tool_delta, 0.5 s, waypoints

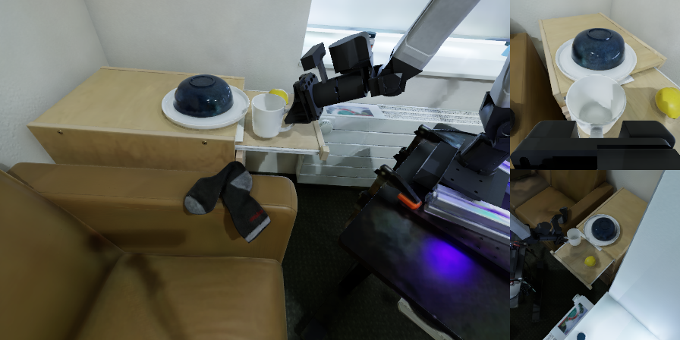R 114 342 515, -77 53 37, 43 0 90, 14. Camera 390, 4 72 69, 100 -6 0

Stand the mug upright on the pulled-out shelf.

R491504508498503501486
